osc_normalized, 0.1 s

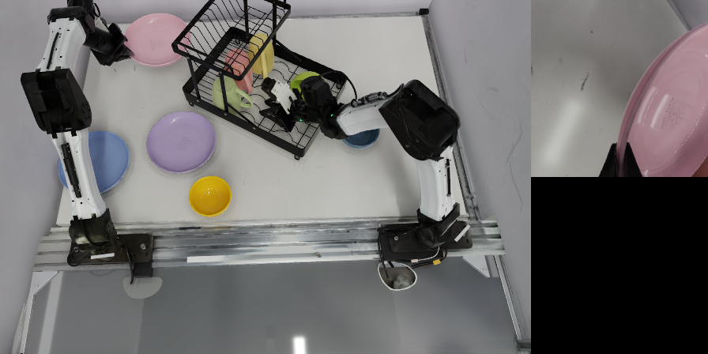R 366 -7 88, 42 79 -44, -89 46 -2, 35. L 561 389 105, 36 -34 -87, 43 -77 48, 6. Camera -240 3 1009, 40 0 -92, -4 -100 -2

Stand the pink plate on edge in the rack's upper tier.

[-0.026, -0.012, 0.011, -0.017, 0.014, 0.003, 0.27, 0.000, -0.002, -0.012, 0.002, 0.005, -0.007, 1.00]
